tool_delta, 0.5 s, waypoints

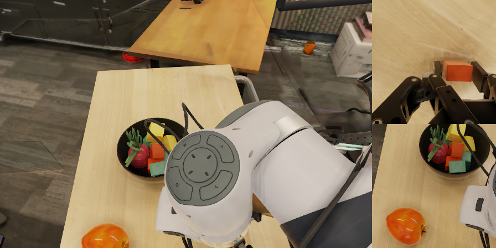R 81 534 182, 19 97 16, 60 1 -80, 44. Camera 552, 0 75 66, 100 0 0

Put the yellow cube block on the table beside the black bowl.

R506467440504494485509
